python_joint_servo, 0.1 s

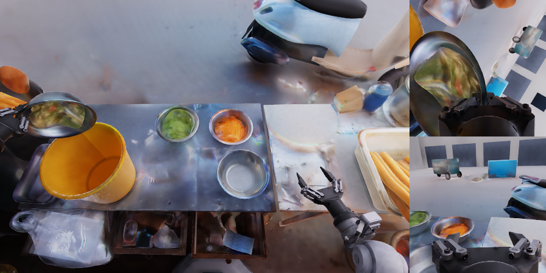R joints -97 62 71 133 41 -36 -27, 419 -339 274, 93 24 -28, 24 -97 -2, 90. L joints 45 37 4 -100 116 2 -6, 558 580 474, 93 11 -35, 24 56 80, 10. Camera 153 1 974, 50 4 -86, 1 -100 -3
right.servo_j([-1.687, 1.079, 1.239, 2.327, 0.708, -0.635, -0.471])
right.gripper.move(0.090)
left.servo_j([0.777, 0.649, 0.071, -1.745, 2.018, 0.040, -0.101])
left.gripper.move(0.010)

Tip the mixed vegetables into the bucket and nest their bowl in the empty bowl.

left.servo_j([0.634, 0.665, 0.306, -1.928, 2.155, 0.155, 0.208])
left.gripper.move(0.000)
